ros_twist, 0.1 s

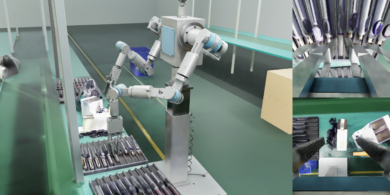R 468 -160 239, 42 1 -91, 0 -100 -1, 93. L 495 269 52, 0 0 -100, -100 -1 0, 21. Base. Camera 774 1719 920, -29 -89 -34, -95 30 0

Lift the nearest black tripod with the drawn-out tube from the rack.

right_twist: {linear: {x: 0.000, y: 0.000, z: 0.000}, angular: {x: 0.00, y: 0.00, z: 0.00}}
right_gripper: {position: 0.093}
left_twist: {linear: {x: 0.005, y: -0.006, z: -0.036}, angular: {x: 0.00, y: 0.00, z: 0.00}}
left_gripper: {position: 0.023}
cmd_vel: {linear: {x: 0.000, y: 0.000}, angular: {z: 0.00}}
